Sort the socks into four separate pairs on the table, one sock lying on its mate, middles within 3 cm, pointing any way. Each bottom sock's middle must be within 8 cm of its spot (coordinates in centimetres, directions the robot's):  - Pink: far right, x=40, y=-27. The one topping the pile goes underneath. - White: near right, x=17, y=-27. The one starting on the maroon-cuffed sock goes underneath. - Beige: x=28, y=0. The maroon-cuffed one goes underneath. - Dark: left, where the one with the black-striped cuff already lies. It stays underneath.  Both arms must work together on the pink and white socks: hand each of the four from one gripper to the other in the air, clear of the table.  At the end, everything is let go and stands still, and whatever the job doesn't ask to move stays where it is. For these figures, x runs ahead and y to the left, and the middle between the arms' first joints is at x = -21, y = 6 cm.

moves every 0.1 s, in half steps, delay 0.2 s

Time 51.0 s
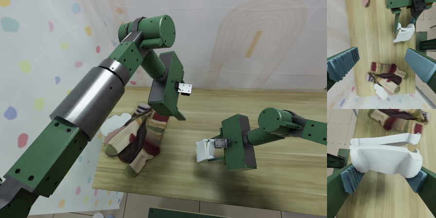C563 R523678286453588501500499600060e583550239 L497639318534594494481501402086e445552247

R608520468501490452500e446482458
R594510477504492460500e454486464
R572504486504496471500e466490472
R542500493502498482500e479496484
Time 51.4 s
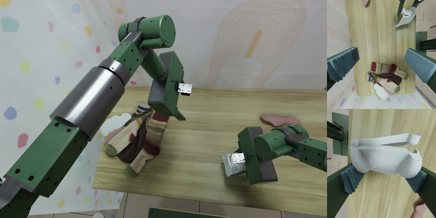C563 R545683279486599499493500600060e572546231 L497639318534594494481501402086e445552247

R516498498500500494500e492498495
hold
hold
hold
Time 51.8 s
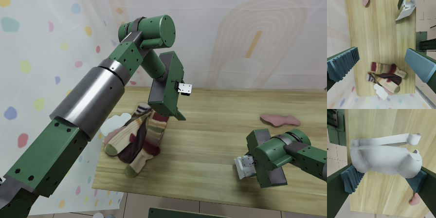C563 R551684278493600500492500600060e569545228 L497639318534594494481501402086e445552247

hold
hold
R541516508502500493500e505506513
R634552520505500479500e521520544
